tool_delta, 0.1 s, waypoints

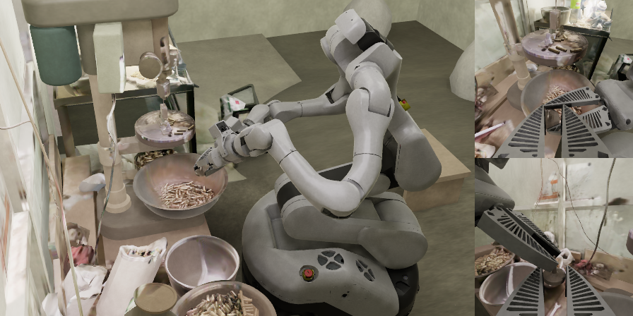R -118 1123 1573, -62 17 -76, -78 0 63, 41. L -113 1088 1568, -50 64 58, 76 0 65, 30. Camera 1433, 0 56 83, 100 0 0

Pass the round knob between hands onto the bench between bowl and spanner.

R501499500499500499495 L502494499501499500493
